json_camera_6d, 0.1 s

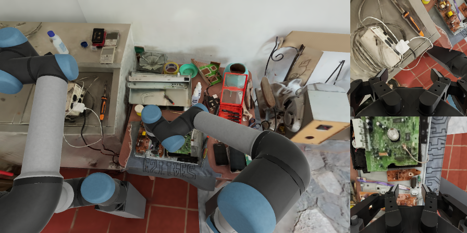R -88 130 1009, 1 49 87, -9 87 -49, 45. L -488 -89 844, 1 50 87, 71 61 -36, 85. Camera 1067, 0 -49 -87
{"right": {"position": [-0.088, 0.130, 1.009], "rotation": [0.996, 0.077, -0.054, -0.093, 0.866, -0.491], "gripper": 0.045}, "left": {"position": [-0.488, -0.089, 0.844], "rotation": [0.705, -0.616, 0.351, 0.709, 0.609, -0.356], "gripper": 0.085}}

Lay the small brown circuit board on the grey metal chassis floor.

{"right": {"position": [-0.062, 0.075, 0.951], "rotation": [0.996, 0.078, -0.051, -0.093, 0.867, -0.490], "gripper": 0.079}, "left": {"position": [-0.488, -0.089, 0.844], "rotation": [0.705, -0.616, 0.352, 0.709, 0.609, -0.355], "gripper": 0.085}}
